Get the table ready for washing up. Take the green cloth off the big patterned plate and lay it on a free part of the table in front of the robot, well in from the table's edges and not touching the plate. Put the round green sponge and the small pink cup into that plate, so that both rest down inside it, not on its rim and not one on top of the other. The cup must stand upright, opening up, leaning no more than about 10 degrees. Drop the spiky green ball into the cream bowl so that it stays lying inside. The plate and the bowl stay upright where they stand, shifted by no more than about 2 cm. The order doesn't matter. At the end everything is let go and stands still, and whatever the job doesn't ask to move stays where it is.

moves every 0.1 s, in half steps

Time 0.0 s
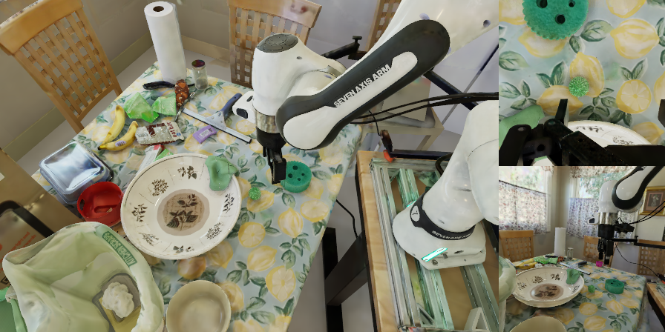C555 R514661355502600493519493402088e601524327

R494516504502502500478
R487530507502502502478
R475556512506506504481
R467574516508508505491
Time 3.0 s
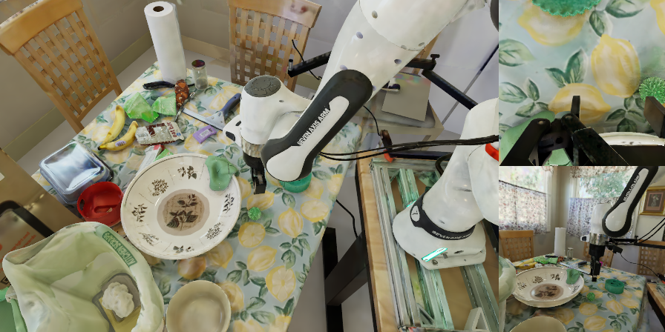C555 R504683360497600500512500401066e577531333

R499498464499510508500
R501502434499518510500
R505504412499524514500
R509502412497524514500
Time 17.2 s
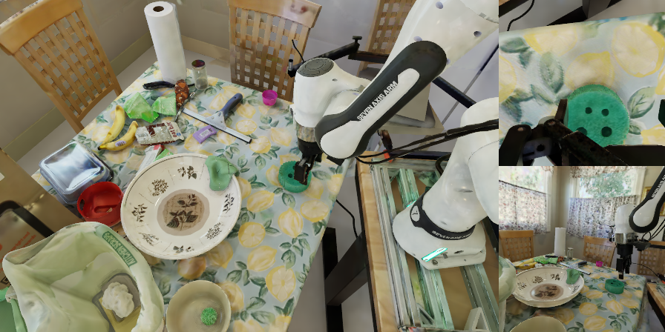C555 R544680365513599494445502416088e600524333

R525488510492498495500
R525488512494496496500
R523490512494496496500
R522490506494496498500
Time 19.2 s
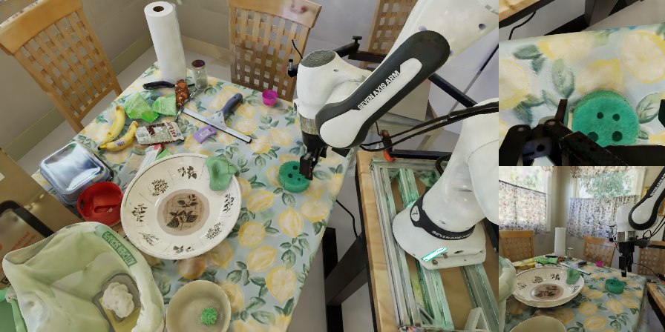C555 R548678368515598491446500416088e603524333

hold
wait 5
R500522500
R502544498
R502572496
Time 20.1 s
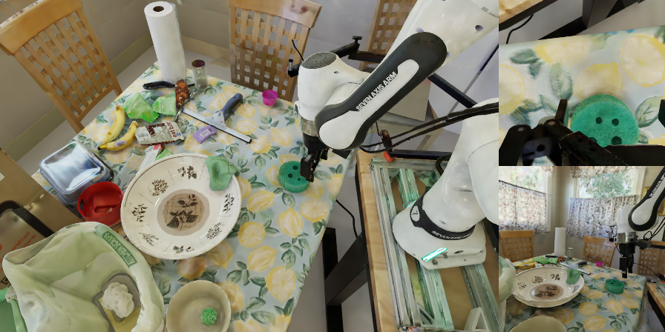C555 R548679367515598489445499416088e602524333

R500596498
R500594500
R491592507506496498500
R483588515506496498500
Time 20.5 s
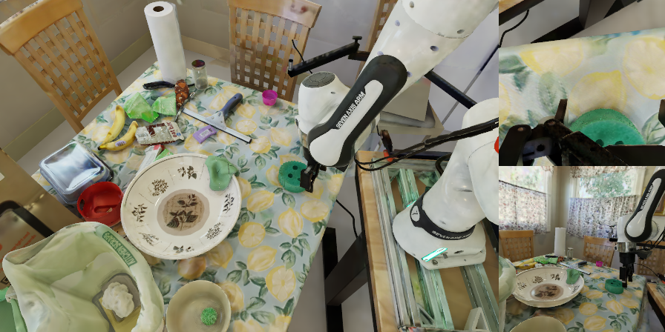C555 R550691364514598488445498417088e587528336

R466566527506496500500
R455548541506496500500
R446532548
R444524552
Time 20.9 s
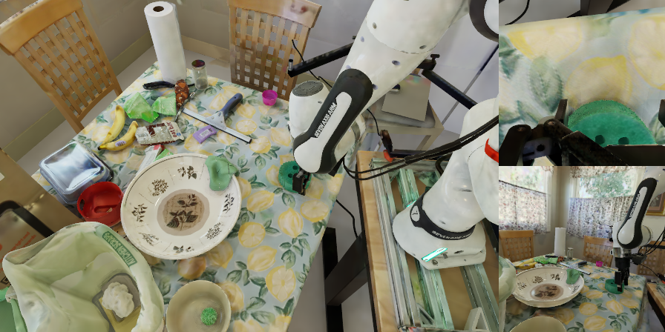C555 R544697367515598489446499416088e577532337

R446518546
R453518541
R468516528
R481514519
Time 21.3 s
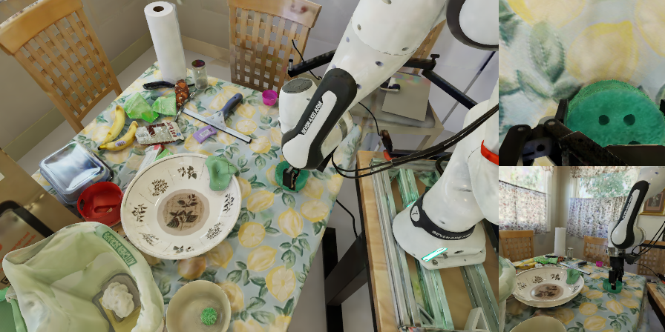C555 R539698371513599491446500416088e573534339

R491512511
R493510508
R496508506
R498506504
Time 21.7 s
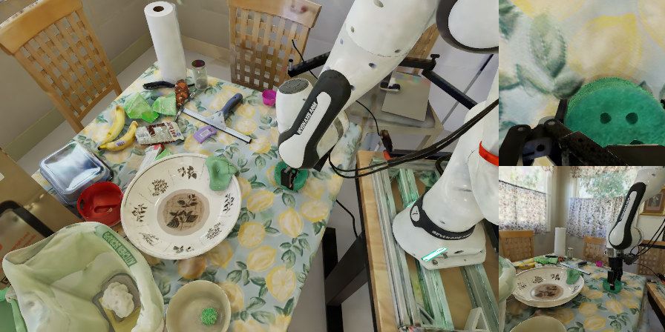C555 R538699373514599491446500416088e571536339

R498504502500500498460
R500500500500500500460
R500498500500500500460
R502498498500500500460
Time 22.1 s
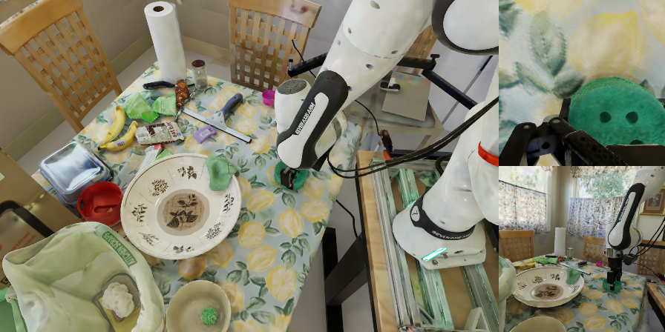C555 R537700373515598491446500416082e571536339

R502480498500500500460
R502460498500500500460
R502420500
R502384500
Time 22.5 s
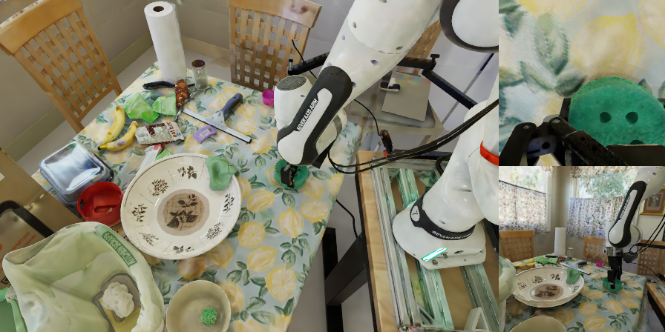C555 R537696374516598490447500415082e574534338

R500360498
R503350490
R507376486502504502490
R511406483502506502490
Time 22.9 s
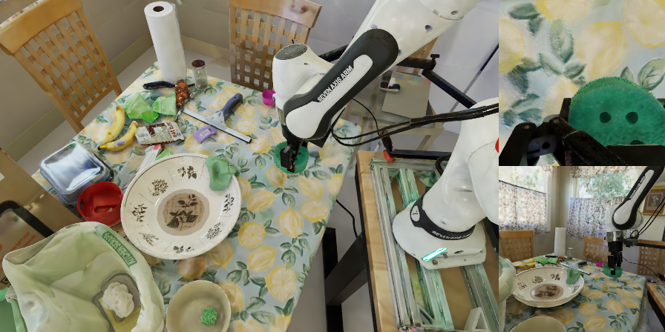C555 R536678375515598489448499415082e590527335

R513446483504504502490
R515474487
R515490489
R515496491
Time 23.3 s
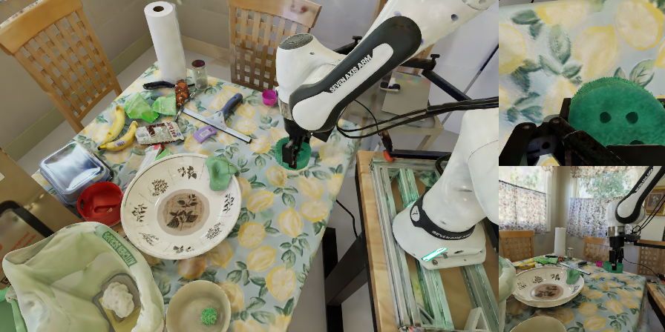C555 R536673374514598489447498415082e597525334

R513496493
R510494495
R506494494
R502494494
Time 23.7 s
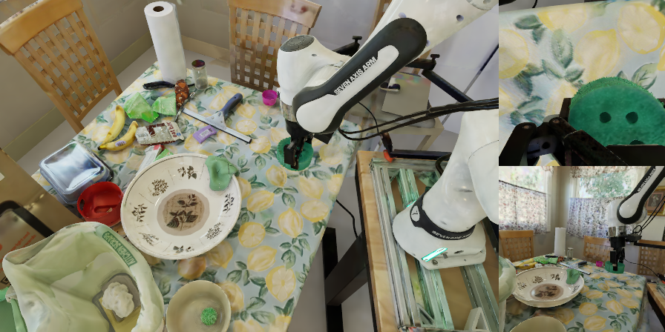C555 R538673373515598491447500415082e598525334

R500496496
hold
hold
R498502504
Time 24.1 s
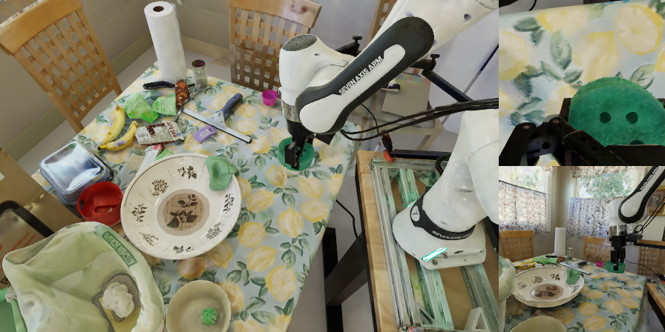C555 R538672372515598491446500416082e600525333

R498504504
R498504504
R498504504
R498504504
R498504504
R498504504
R498504504
R498504502
R500504502
hold
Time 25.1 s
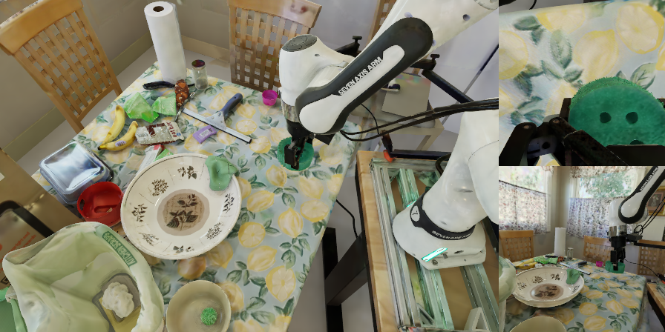C555 R538672373514599491446500416082e599525333

hold
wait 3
R481498491
R461498481
R436498467
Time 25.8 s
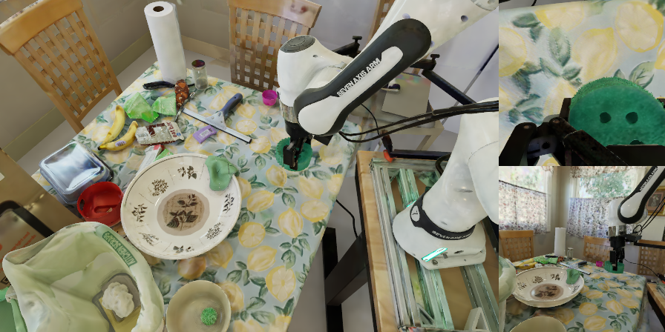C555 R536672372514599492447501415082e598525333

R417498456
R412500449
R410502447496504498490
R412502447496506496490
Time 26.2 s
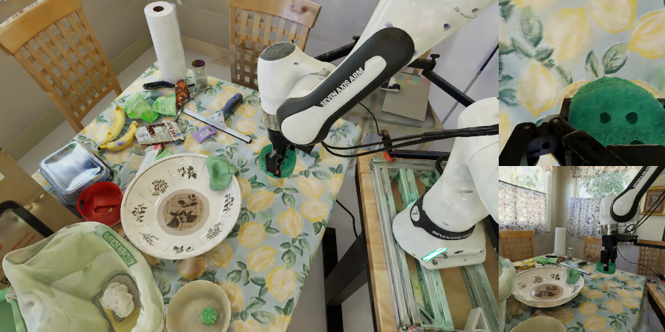C555 R523672366512599493448500415082e592526332

R412502447496506496490
R414500447496506494490
R414498443494506494490
R414498443494506494490
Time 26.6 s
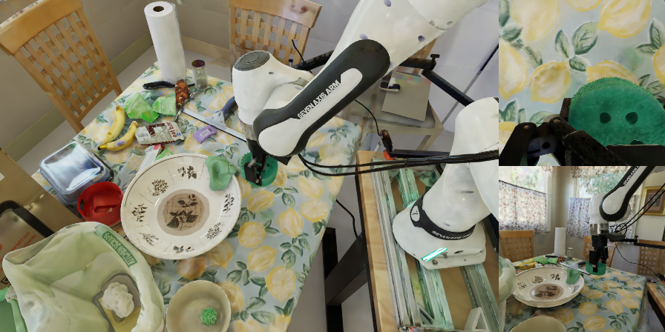C555 R510672359512599494448501415082e584528330

R414498443494504494490
R414498443494504494490
R414500441494504494490
R414500441495506492490
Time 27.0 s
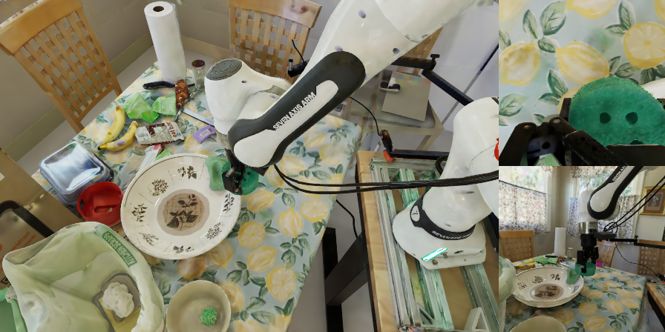C555 R497671352512599494448501415082e577531329

R414500441495506492490
R414500441494506494490
R412504441494504494490
R414508439492504493490
